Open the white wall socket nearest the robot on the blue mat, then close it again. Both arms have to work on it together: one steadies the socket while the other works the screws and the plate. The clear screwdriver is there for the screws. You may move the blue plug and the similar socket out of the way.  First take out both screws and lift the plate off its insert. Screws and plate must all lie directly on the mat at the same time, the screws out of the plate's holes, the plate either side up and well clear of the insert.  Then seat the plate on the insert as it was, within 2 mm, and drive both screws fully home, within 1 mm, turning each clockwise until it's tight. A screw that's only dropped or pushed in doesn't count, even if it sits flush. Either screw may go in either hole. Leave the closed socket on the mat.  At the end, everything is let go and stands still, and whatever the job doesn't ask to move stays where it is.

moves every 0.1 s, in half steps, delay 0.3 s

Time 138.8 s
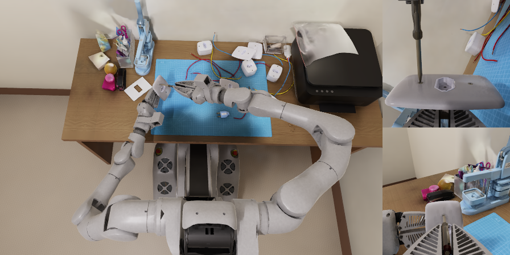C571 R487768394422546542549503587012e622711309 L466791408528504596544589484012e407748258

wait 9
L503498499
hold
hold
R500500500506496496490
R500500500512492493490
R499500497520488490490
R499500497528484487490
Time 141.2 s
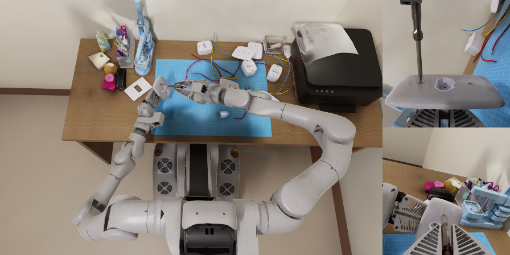C571 R487768393421545542525461589012e623709309 L466791408527505596543589483012e407748257

R500498496529482485490
R498498495529482485490
R498500495529482485490
R497500496529480485490
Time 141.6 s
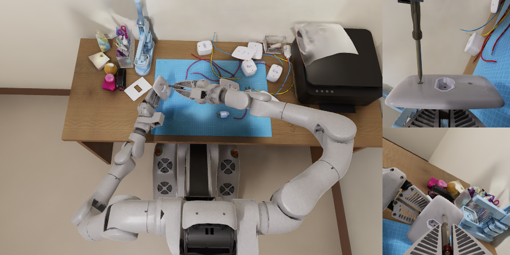C571 R487768393420544541511443582012e623708309 L466791408527504596543589483012e407748257

R497500496528480487490
R498500495528482487490
R498500495529482485490
R498500495529482485490
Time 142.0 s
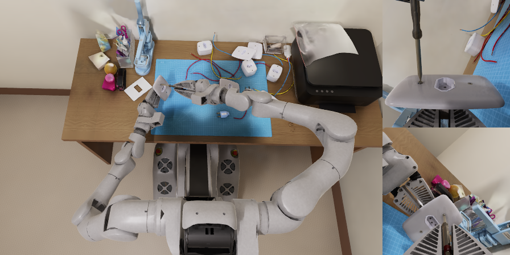C571 R487768393420544540491425565012e623706310 L466791408527504596543589483012e407748257

R497500496529482485490
R497500496529482485490
R497500496529482485490
R497502496529480485490
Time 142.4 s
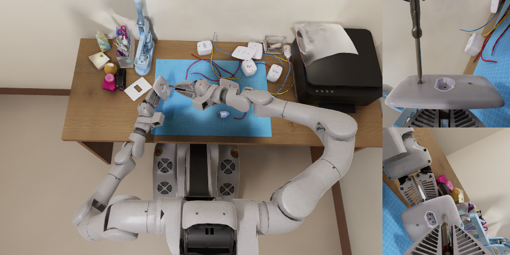C571 R488768392419544539475415546012e623705310 L466791408528504596543589483012e407748257

R497502496523484489490
R497500496515490492490
R497500496509494495490
R497500496
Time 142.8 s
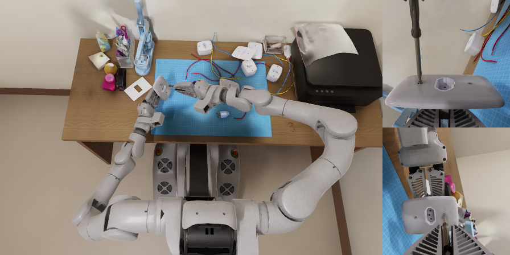C571 R488768392419545538462411523012e623703311 L466791408527504596543589483012e407748257

R497502496
R497502496
R497502496
R499502497
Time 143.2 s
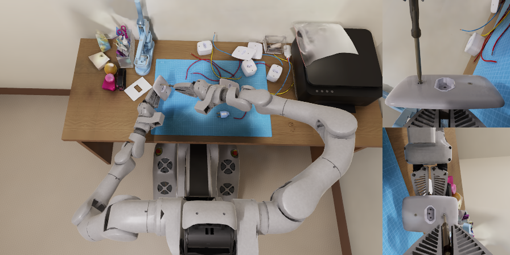C571 R488768392419545538459411517012e622702311 L466791408527504596543589484012e407748257

R499500497
R497500496
R497502496
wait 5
L499500502
L497502501
L497502501
L496502503
L494502504
L494502504
L494502504
L495500502
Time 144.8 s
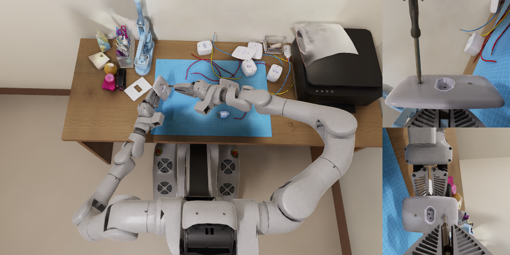C571 R488769392419545538458411517012e622702311 L466792408528504596543589483012e407748257

L495502502
L495502502
L495502502
L495502502
L496500503
L497500501
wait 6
L497502501
L496502503
L496502503
hold
hold
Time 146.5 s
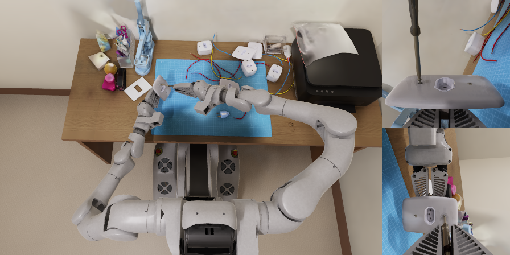C571 R487768392419545538459411517012e622702311 L465792408528504596543589483012e407748258

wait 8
L503498499
L505498498
L506496496
L506498496
L502502496
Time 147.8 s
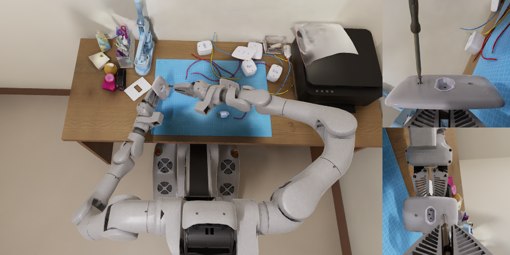C571 R487768392419545538459411517012e622702311 L465792408528504596543589484012e407748258

L502500496
hold
hold
hold
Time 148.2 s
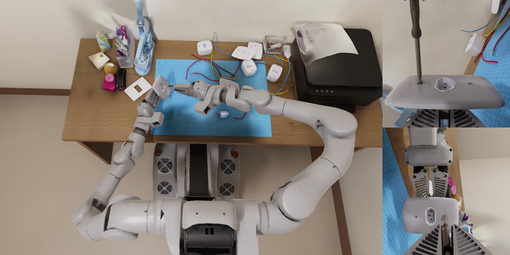C571 R487768392419545538459410517012e622702311 L466791408528504596544588484012e407748258

hold
R501500503494504504490
R501500503488508506490
R501500503480512510490
R501498503473516514490
R500500504472518513490
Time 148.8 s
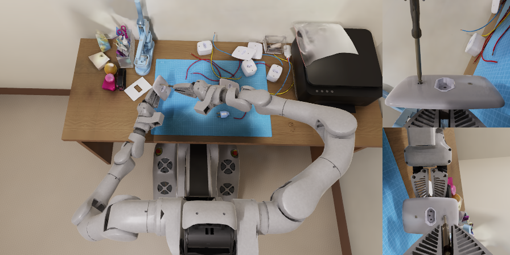C571 R487768392419544538460410519012e622702311 L466791408528504596544588484012e407748257

R500500504472518513490
R500500504472518513490
R501500503473518514490
R501502503473518514490
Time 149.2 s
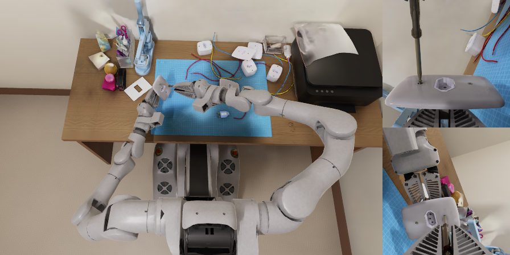C571 R487768392419544538471413540012e623704311 L466791408528504596544588484012e407748257

R503502504471518515490
R503502504471516515490
R503502504472516513490 L504500500
R503500504478514509490 L504500500
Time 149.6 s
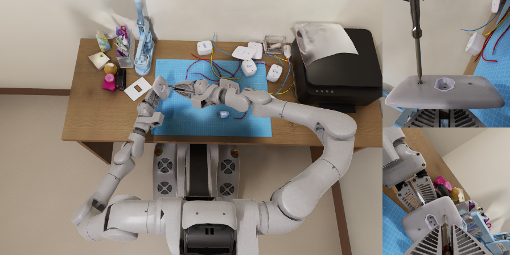C571 R487768392419544540486421559012e623706310 L465791408527504596544588484012e407748257

R504500502483512507490 L503500499
R504502502491506505490
hold
hold
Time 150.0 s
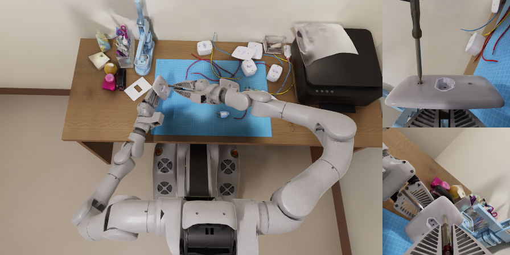C571 R487768392419544540498431572012e623707310 L465791408527504596544588484012e407748257

hold
hold
R502500501506498496490
R502500501512494494490
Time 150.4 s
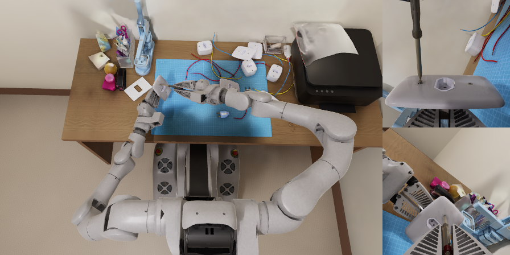C571 R487768392420544540500433574012e623707309 L466791408528504596544588483012e407748257

R502500501520488490490
R500502500527484486490
R500500500529484485490
R500500500529482485490
R500500500529482485490
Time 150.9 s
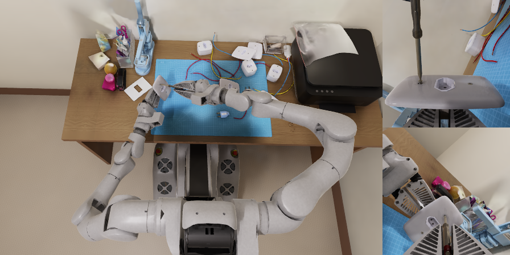C571 R487768392419544540492425566012e623707310 L466791408528504596544588483012e407748257

R500500500529482485490
R500500500529484485490
R500500500528484487490
R499500502523486489490
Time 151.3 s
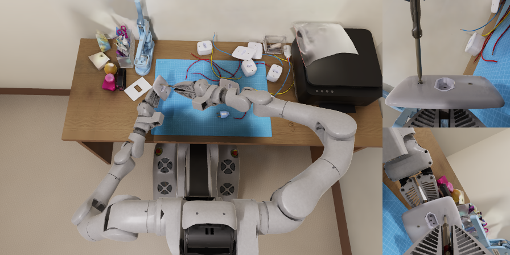C571 R487768392419544539477416548012e623705310 L466791408528504596544588484012e407748257

R499500502517490493490
R499498502509496495490
hold
hold
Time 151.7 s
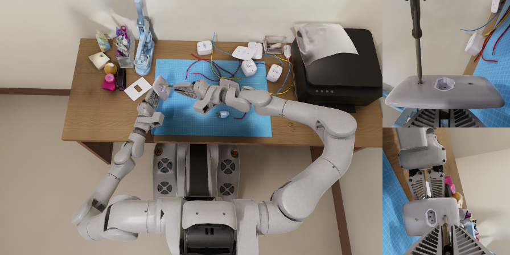C571 R487769392419544538463411526012e622703311 L466791408527504596544588484012e407748257

hold
hold
hold
L500502500
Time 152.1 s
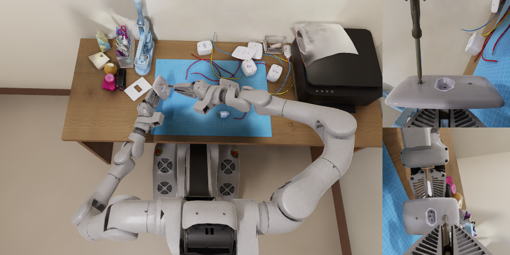C571 R487769392419545538462411523012e622703311 L466791408527504596544588484012e407748257

L499502502
L497504501
L495504502
L494504504
L496502503
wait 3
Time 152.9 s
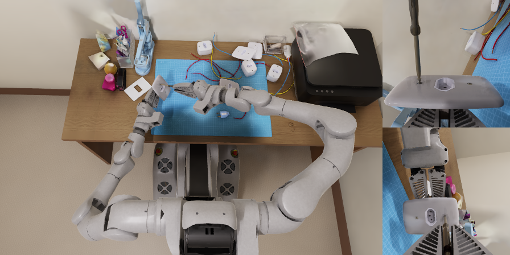C571 R487769392419545538462411523012e622703311 L465792408527504596543589484012e407748258

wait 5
L501500498
L504498497
L505498498
L504500497
R500500500494502504490 L502502496
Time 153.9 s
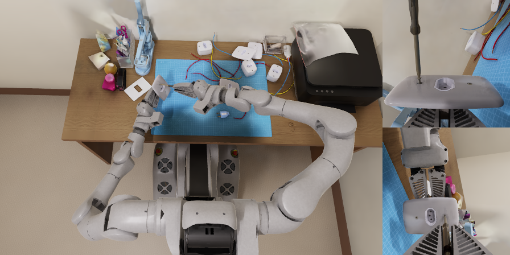C571 R487768392419545538462411523012e622703311 L465792408528504596544589484012e407748258

R500500500488506507490
R500500500480512510490
R499498502473516514490
R499498502472516513490
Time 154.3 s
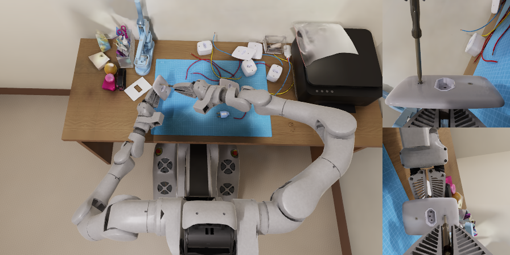C571 R487769392419545538463411526012e622703311 L466791408528504596544588484012e407748258

R499500502473516514490
R499500502473518514490
R500500500471518515490
R502500501471516515490
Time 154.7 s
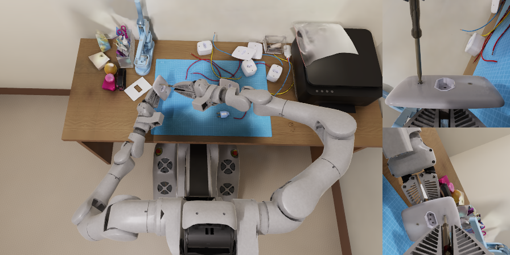C571 R487768392419544539474414545012e622704311 L466791408528504596544588484012e407748258

R501500503473516514490
R499500502473516514490
R499502502472518513490
R499502502471518515490
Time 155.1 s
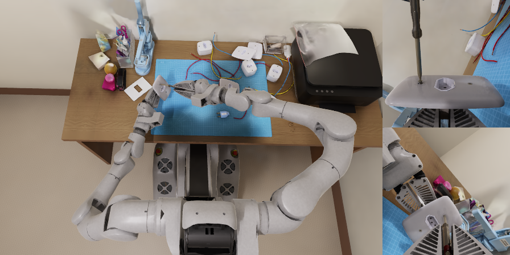C571 R487768392419544540489423563012e623706310 L466791408528504596544588484012e407748258

R501502503473516516490
R502502501473516514490
R502502501472518513490
R502502501477514511490
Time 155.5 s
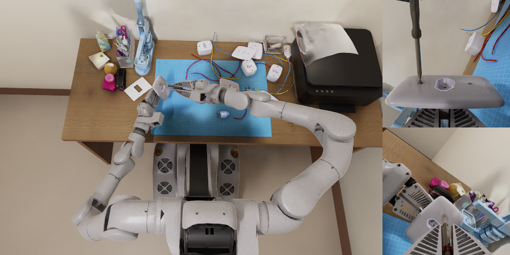C571 R486768393420544540505437578012e623707310 L465792408528504596544588484012e407748258

R502502501485510508490
R502502501491506505490
hold
hold
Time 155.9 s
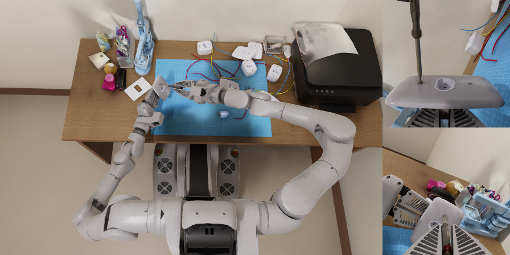C571 R486768393420544541518452586012e623709309 L465792408528504596544588484012e407748258

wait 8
R500500500504498497490
R500500500509494495490
R500500500518488491490
R501502498525484490490
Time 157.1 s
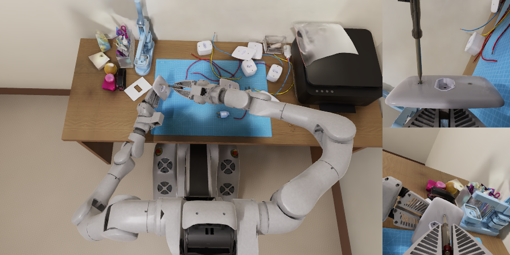C571 R487768393421544541519454586012e623709309 L465792408528504596544588484012e407748258

R501500498526484488490
R499500497526486488490
R499500497527484486490
R499500497526484488490
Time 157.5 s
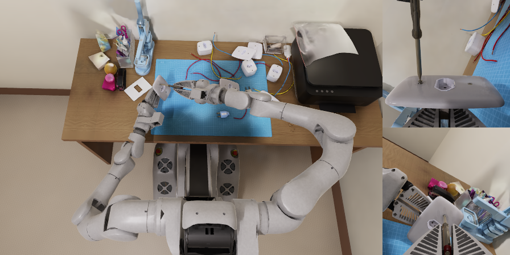C571 R487768393420544541508440580012e623708309 L466791408528504596544588484012e407748258

R499500497524484487490
R499502497524484487490
R499500497520488490490
R499500497514490494490
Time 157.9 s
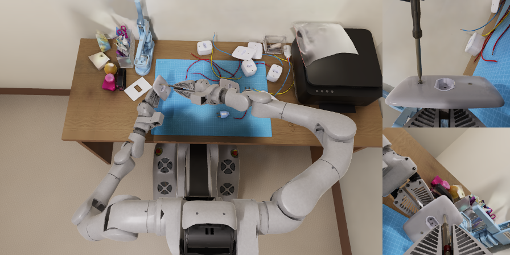C571 R487768393420544540493426567012e623707310 L466791408528504596544588484012e407748258

R498502499508494497490
hold
hold
hold
